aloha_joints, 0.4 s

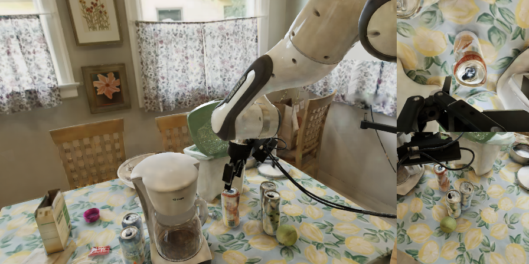R joints 39 24 -46 -126 38 147 -44, 583 -66 192, 16 5 -99, -19 98 2, 86. Camera 153 554 679, 63 -68 -36, -75 -66 -6
[0.674, 0.417, -0.795, -2.191, 0.660, 2.570, -0.775, 0.98]

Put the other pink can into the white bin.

[0.617, 0.486, -0.744, -2.146, 0.729, 2.602, -0.806, 0.98]
